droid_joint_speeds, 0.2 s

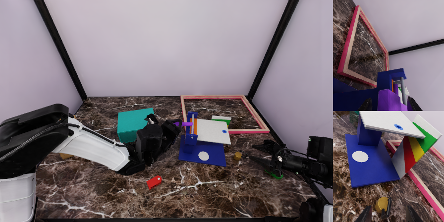R joints -18 57 10 -4 -61 -71, 229 -332 97, 62 70 -37, 79 -50 37, 40. L joints -63 117 58 53 -29 -77, 320 -39 157, 83 -55 -12, -5 -28 96, 42. Camera -89 1 581, 76 1 -65, 0 -100 -1

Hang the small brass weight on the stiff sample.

[-0.19, 0.24, 0.14, -0.50, 0.06, -0.02, 0.56, 0.00, 0.00, 0.00, 0.00, 0.00, 0.00, 0.54]
